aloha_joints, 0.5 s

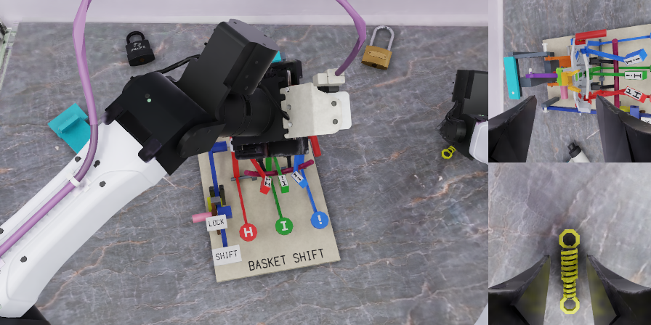R joints -7 118 70 -7 28 33, 457 -421 24, 46 -52 -71, -75 -66 -1, 36. L joints -44 104 113 -53 8 46, 344 -28 293, 40 -60 -70, -90 -8 -44, 60. Camera 5 6 868, 42 1 -91, 0 -100 -1
[-0.774, 1.823, 1.964, -0.920, 0.147, 0.807, 0.68, -0.126, 2.053, 1.229, -0.115, 0.492, 0.572, 0.41]

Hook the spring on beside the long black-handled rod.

[-0.774, 1.823, 1.964, -0.920, 0.147, 0.807, 0.67, -0.123, 1.989, 1.280, -0.236, 0.501, 0.569, 0.00]
